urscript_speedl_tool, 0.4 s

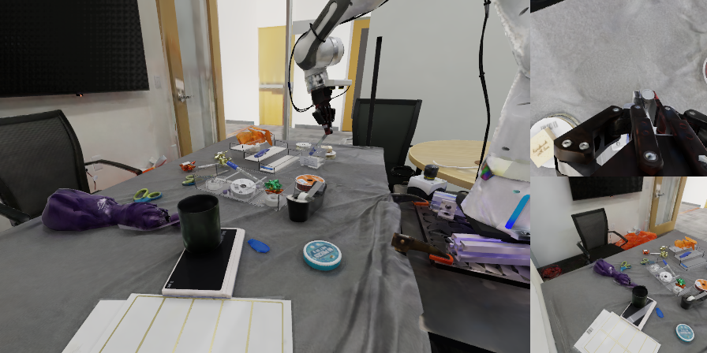R 251 193 973, 25 93 -26, -72 0 -70, 13. Camera 354, 0 37 93, 100 1 0

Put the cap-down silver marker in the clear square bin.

speedl(in_tool([-0.005, 0.000, 0.016, 0.00, 0.00, 0.00]), a=5)
rq_move(254)
